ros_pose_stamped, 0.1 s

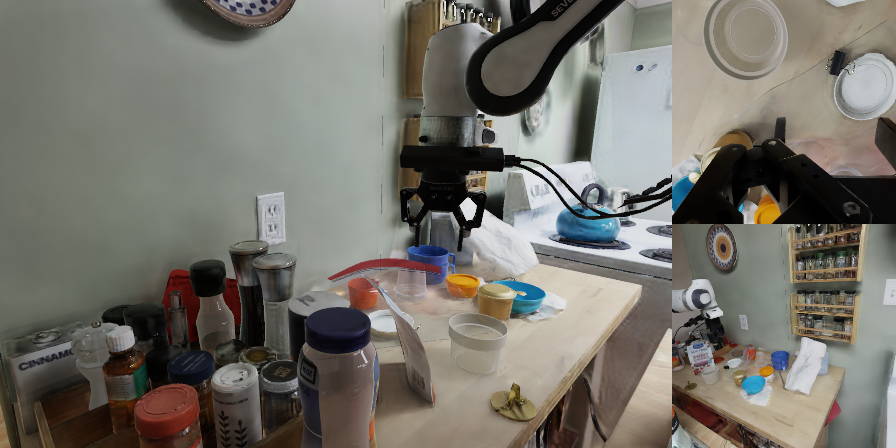R 420 198 184, 5 -3 -100, 88 48 3, 67. Camera 52 770 368, 73 -65 -21, -67 -74 -1
pose: {position: {x: 0.4198, y: 0.1982, z: 0.1842}, orientation: {x: 0.510, y: 0.860, z: 0.001, w: 0.029}}
gripper: {position: 0.0673}

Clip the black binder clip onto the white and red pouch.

pose: {position: {x: 0.4452, y: 0.2276, z: 0.1080}, orientation: {x: 0.592, y: 0.806, z: 0.011, w: 0.011}}
gripper: {position: 0.0677}
